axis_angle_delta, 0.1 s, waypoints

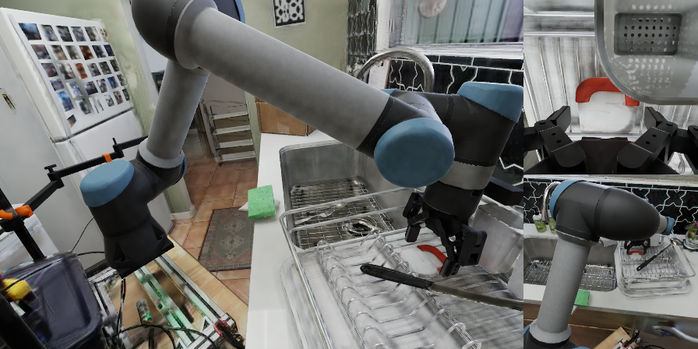R 353 -570 48, -16 11 -98, -58 -82 1, 85. Camera -88 -652 435, 58 69 -44, 71 -69 -14

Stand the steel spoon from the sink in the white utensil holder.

position: 0.0 0.0 1.7; rotation: 0.33 -0.90 0.29 0.5; gripper: 8.5
